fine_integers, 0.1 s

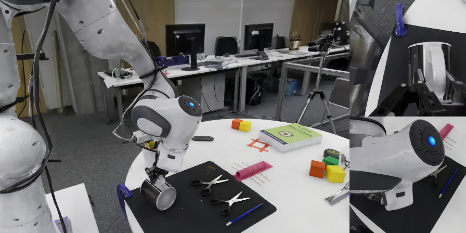R 378 53 111, -12 44 -89, 98 21 -3, 30. Camera 123 -586 615, 42 82 -37, 88 -47 -3
37798,5350,11121,-17228,-21134,-3839,2996

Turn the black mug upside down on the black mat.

38582,5955,11562,-15634,-19528,-5915,2923
